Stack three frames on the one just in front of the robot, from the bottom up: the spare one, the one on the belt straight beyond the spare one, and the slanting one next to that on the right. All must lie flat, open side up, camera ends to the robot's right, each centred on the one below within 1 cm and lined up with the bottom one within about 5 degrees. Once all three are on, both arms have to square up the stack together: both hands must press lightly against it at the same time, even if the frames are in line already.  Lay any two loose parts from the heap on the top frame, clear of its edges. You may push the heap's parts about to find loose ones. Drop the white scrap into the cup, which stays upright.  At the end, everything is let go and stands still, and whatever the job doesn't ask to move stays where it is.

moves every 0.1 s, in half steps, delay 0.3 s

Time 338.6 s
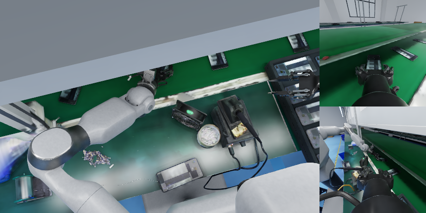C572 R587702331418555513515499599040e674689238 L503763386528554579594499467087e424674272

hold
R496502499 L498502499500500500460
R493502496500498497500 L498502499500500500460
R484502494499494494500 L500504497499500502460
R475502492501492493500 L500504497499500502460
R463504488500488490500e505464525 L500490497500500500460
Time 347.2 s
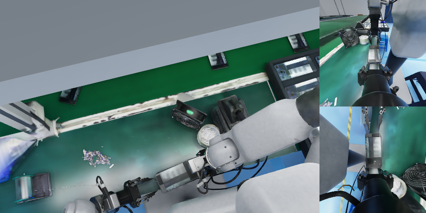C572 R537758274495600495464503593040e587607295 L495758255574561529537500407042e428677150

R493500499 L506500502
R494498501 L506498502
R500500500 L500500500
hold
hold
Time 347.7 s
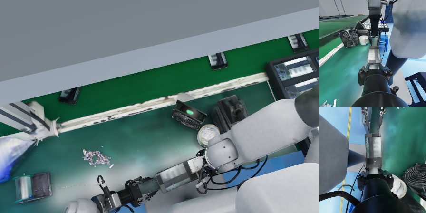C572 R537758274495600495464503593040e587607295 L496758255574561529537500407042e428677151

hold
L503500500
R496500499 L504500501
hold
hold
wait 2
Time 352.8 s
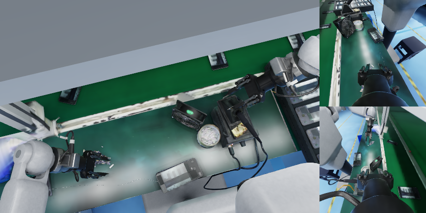C572 R559705323436575485476500597040e659631262 L446754271553584494489500401042e406674186

R601486535496530517500 L474508510501504506500
R572496523497522510500 L487504503
R544498513496514507500 L493502499
R519500505497506503500 L496502499
R510502503 L496502499
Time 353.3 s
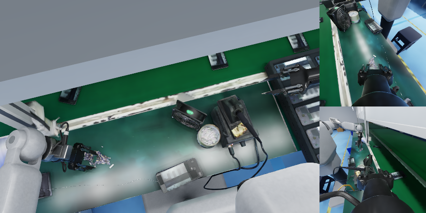C572 R584701332421561501502500600040e670645245 L437756275547588491481500402042e404673194

hold
hold
hold
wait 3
L507506498500500500471
L517510496500498500472
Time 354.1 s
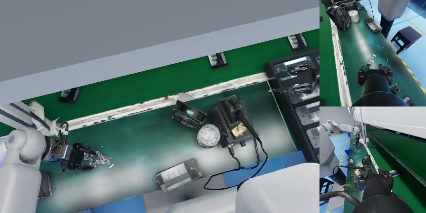C572 R587701333420560503504501600040e670644242 L437757275547588491481499402042e403673194

L526518493498498499480
L530524492500498497495
L521520494
L509514495
L503510500
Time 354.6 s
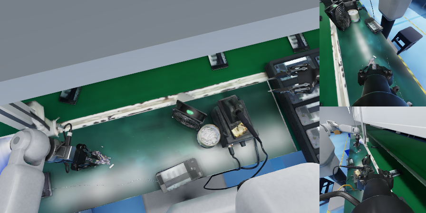C572 R587701333420560503504501600040e670644242 L441760275547588491483500402014e404673194

L503508500
L501506498
L501506498
L503506497
L503506497
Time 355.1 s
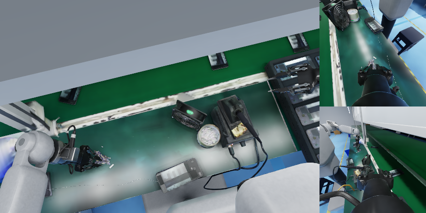C572 R587701333420560503504501600040e670644242 L442762274548588492483500402013e404673194

L501504498
L501504498
L503506497
L503506497
L501506498499500502495
L501506498499500502495
L501504496499500502495
L499504494500500500495
L501504496
L501504496
L500504497
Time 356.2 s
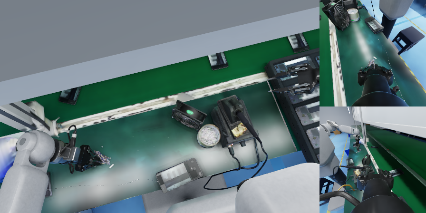C572 R587701333420560503504501600040e670644242 L442762274547588492483500402001e404673194

L500502497
L501502496
L501504496
L500490497
L500478497
L517460498
L533446501
L568456497
L594468493
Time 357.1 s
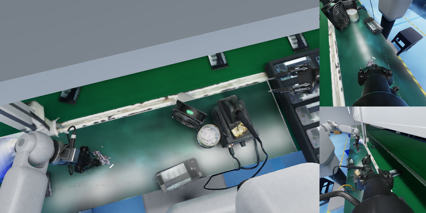C572 R587701333420560503504501600040e670644242 L443759273547588491483498401001e404673192

L619474485
L626474483
L632480479
L630484481
L632490479
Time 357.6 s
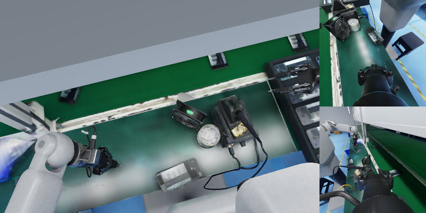C572 R587701333420560503504501600040e670644242 L466751270547588492485499401001e404673194

L630494478
L627500475
L624504476
L607504477
L590504479
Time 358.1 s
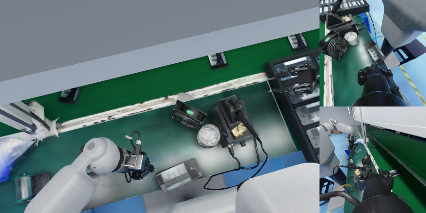C572 R587701333420560503504501600040e670644242 L499750266547588492485500401001e402670209

L560514487e515482582
L537522489e513480560
L515522494
L507516495
L501506498
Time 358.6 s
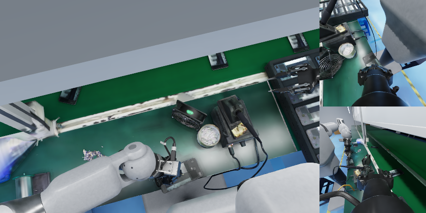C572 R587701333420560503504501600040e670644242 L518754263547588492483500401001e404667231

Le503488505
Le503488505
hold
hold
hold
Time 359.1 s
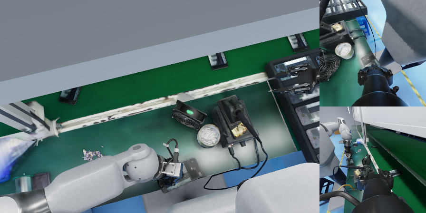C572 R587701333420560503504501600040e670644242 L519756262547588491483499401001e404665234

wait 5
L502500501500500500512
L500500500500500500512
L500500500500500500510
hold
hold
hold
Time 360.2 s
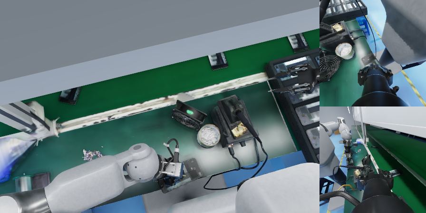C572 R587701333420560503504501600040e670644242 L519755262547588491483500402012e405664234

hold
L499488502
L499474502
L476472506500496500500
L457478508500492500500e491478433
L419488519500484500500e487494385
L390494523499478502500
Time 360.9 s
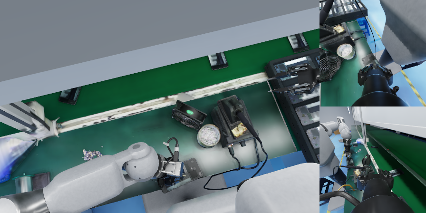C572 R587701333420560503504501600040e670644242 L517752262547588491483499401012e404664227

L374496530500472500500
L369496532501474498500
L367498532501472498500
L364500532500472500500
L364506532500472500500
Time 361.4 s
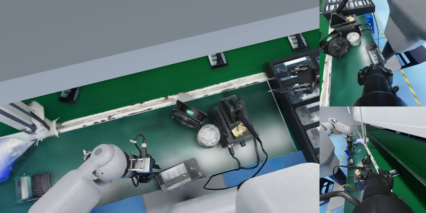C572 R587701333420560503504501600040e670644242 L491750267548588499500499400012e403669199

L363510534500472500500
L362514531500474500500
L361518530500474500500
L366520527500474500500
L370522525498474499500
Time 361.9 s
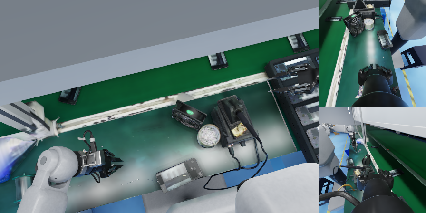C572 R587701333420560503504501600040e670644242 L457751274547588510522500402012e408679180

L392520520498478499500
L412518515498482499500
L443510510500490500500
L462508505499494502500
L486506501e498486506
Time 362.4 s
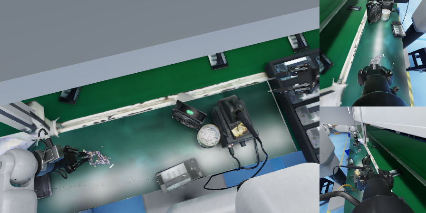C572 R587701333420560503504501600040e670644242 L428756280544588519540500408012e409680178

L497504500e497488503
hold
hold
hold
L509504505
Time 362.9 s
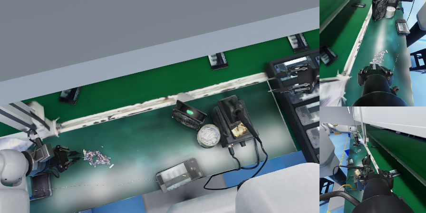C572 R587701333420560503504501600040e670644242 L424757281543588520543499410012e408678180

L516508508
L529518511
L537524512500500497500
L527522505
L513518497
L504514498
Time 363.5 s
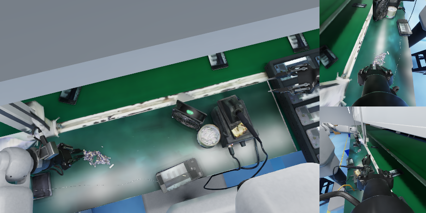C572 R587701333420560503504501600040e670644242 L428759284544588521543500410012e407677181

L504510498
L503506497
L500504497
L500504497
L500504497
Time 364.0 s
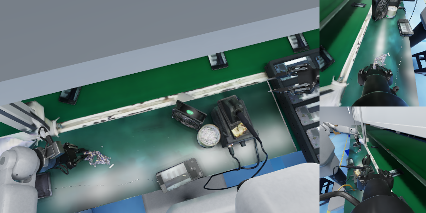C572 R587701333420560503504501600040e670644242 L430762284544587521543500410012e407677182

L500504497
L500504497
L501504498
L501504498
L500504497499500502495
L500504497499500502495
L500504497498500499495
L500504497498500499495
L500502497
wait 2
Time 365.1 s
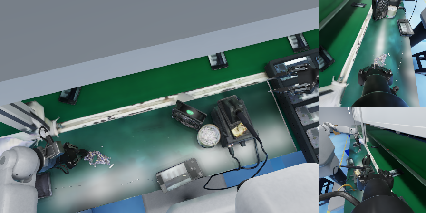C572 R587701333420560503504501600040e670644242 L430762284544587521543500410001e407677182

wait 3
L500488497
L503474497
L520456498502504501500
L538446495503508500500
L578456484504518498500
L606468476503524500500
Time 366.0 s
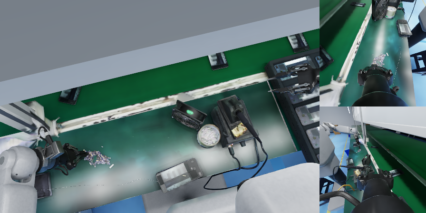C572 R587701333420560503504501600040e670644242 L431759282544588518542498409001e407677182

L627474465503528500500
L632474464503530500500
L633480462503530500500
L633482465503530500500
L636488462503532500500
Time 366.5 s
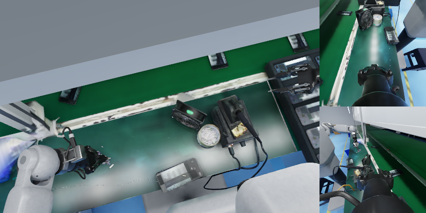C572 R587701333420560503504501600040e670644242 L456752275547588510524498403001e407677182

L635496459500532500500
L635502456500530500500
L632506457500530500500
L615506458500528500500
L599506462500526500500
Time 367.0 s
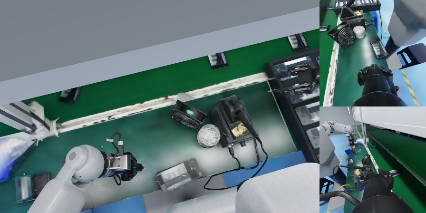C572 R587701333420560503504501600040e670644242 L489750267548588499499500400001e404672195

L569514474498516499500
L544522485500510500500
L521520494
L509516492
L503508500
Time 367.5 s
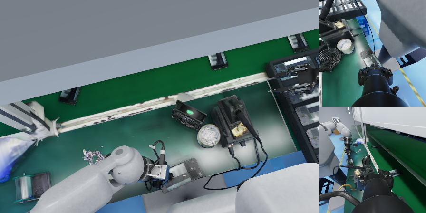C572 R587701333420560503504501600040e670644242 L510754260547588492483500402001e402664218

hold
hold
hold
hold
hold
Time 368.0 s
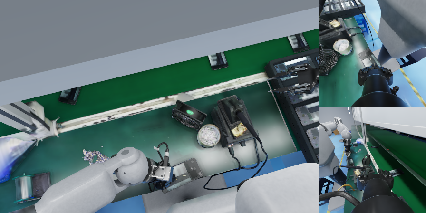C572 R587701333420560503504501600040e670644242 L511756259547588490482499402001e402664222

hold
L500500503500500500512
L499500502500500500512
L500500500500500500509
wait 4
L500486500
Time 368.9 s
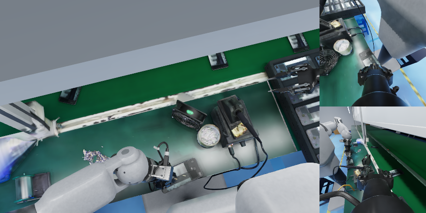C572 R587701333420560503504501600040e670644242 L511756259547588490481499402012e402664221

L500472500
L481472510501492498500
L462478518501484498500
L428486534500468500500
L402492543502456501500
L381498547500448500500
L375500541501446498500
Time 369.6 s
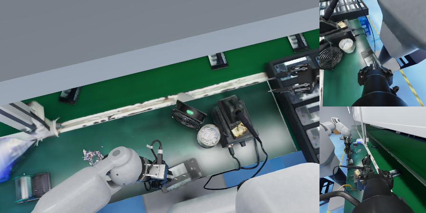C572 R587701333420560503504501600040e670644242 L504750262548587495493499400012e403668207

L368506533501444498500
L368512518500444500500
L371520505500444500500
L379524493500448497500
L401524485500458497500
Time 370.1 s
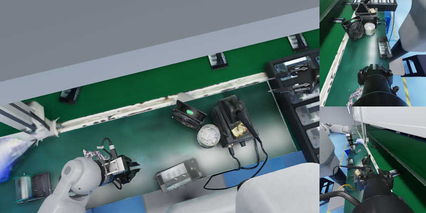C572 R587701333420560503504501600040e670644242 L473751271544588519539500408012e412681174

L418522486500466500500
L446514489500478500500e524488468
L467510493500486500500e511478483
L484506494497494500500
L494502498
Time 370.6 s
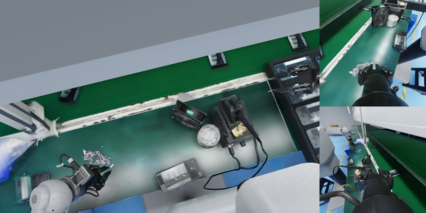C572 R587701333420560503504501600040e670644242 L450756269536587533568500427012e424687156

hold
hold
hold
L509506505
L514510512
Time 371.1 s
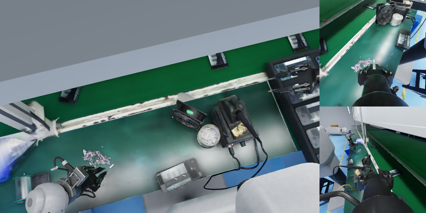C572 R587701333420560503504501600040e670644242 L448757268535588533570499429012e424685155

L524518518
L529522521
L521520512e482476519
L510514503e488472511
L501512498
L500510500
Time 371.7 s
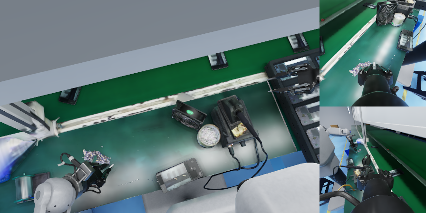C572 R587701333420560503504501600040e670644242 L453761272535587534570499429012e421684159

L500506500
L501504498
L500504497
L500504497
L500504497
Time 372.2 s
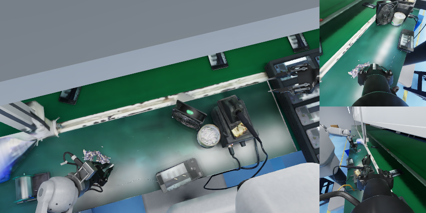C572 R587701333420560503504501600040e670644242 L453762272535587534570499428012e420681160

L500504497
L500504497
L500504497
L500506497500500500494
L500506497500500500494
L501504496
L501504496
L501504496
L501504496
L501504496
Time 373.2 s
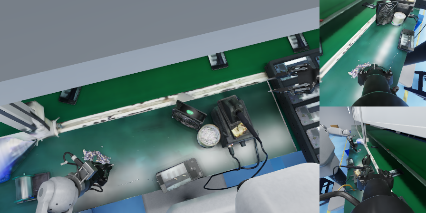C572 R587701333420560503504501600040e670644242 L453762273535587534570500428004e420681160

L501504496
L501504496
L501504496
L501490496
L501474496
L519454508503502500500
L537442518506506499500e491490511
L578446525507512495500e476472529
L605456533509514492500
L625460531509518492500
L628462531509518492500
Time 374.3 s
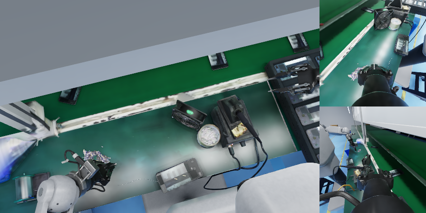C572 R587701333420560503504501600040e670644242 L461752275538586534568498427004e417679164

L633470530508518491500
L633474530509518489500
L635482529512520486500
L582490517508512491500
L530496501503506497500
